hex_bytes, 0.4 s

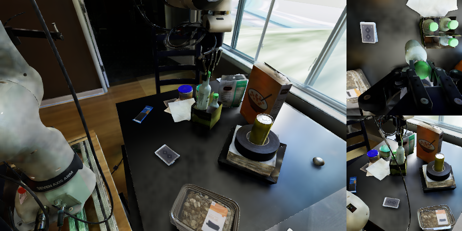R 120 309 586, -3 100 -2, 68 4 73, 25. Camera 627, -1 65 76, 100 2 0

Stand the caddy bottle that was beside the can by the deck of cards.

7BB63A97F7FB8057F8FF6
